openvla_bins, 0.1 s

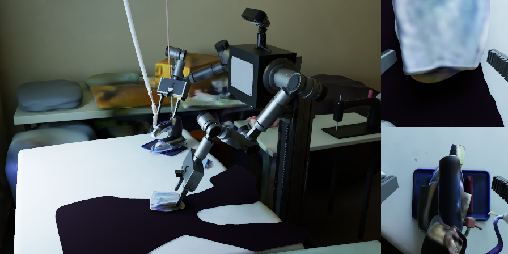R -121 -66 2106, -28 96 -5, -81 -21 55, 92. L -49 263 1631, -43 81 39, -7 -46 89, 92. Camera 850, 0 -94 -34

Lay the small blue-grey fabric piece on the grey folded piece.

128 128 128 128 128 128 254 129 123 126 128 128 128 255
